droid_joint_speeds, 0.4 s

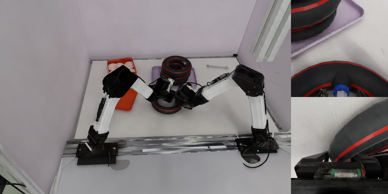R joints 60 114 61 -2 33 67, 304 -59 25, 70 14 -70, 15 93 34, 45. L joints -52 118 64 19 -7 -9, 340 -11 51, 59 -57 -57, -67 -74 5, 31. Camera -560 187 939, 71 -3 -71, -4 -100 0

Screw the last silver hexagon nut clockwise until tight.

[0.00, 0.00, 0.00, 0.00, 0.00, 0.00, 0.62, -0.01, 0.00, -0.01, 0.02, -0.01, -1.99, 0.65]
